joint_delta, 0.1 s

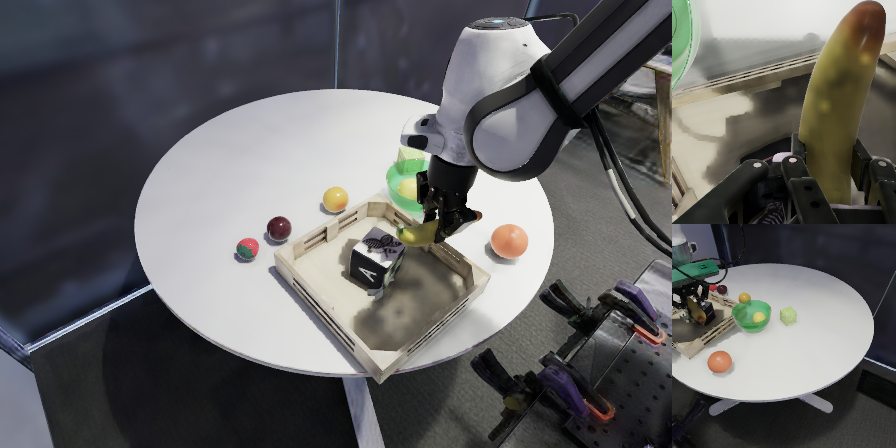R joints -12 17 17 -140 -4 156 -66, 480 59 118, -1 4 -100, -97 25 2, 35. Camera 225 498 612, 54 -44 -71, -62 -78 1

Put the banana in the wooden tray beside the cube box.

R570491508454431537520465
